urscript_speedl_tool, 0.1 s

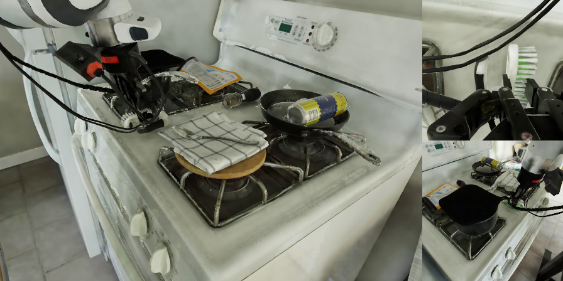R -150 288 561, 15 98 12, -65 1 76, 23. Camera 351, 2 53 85, 100 -4 0

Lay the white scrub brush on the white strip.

speedl(in_tool([0.005, -0.002, 0.027, 0.00, 0.00, 0.00]), a=5)
rq_move(254)
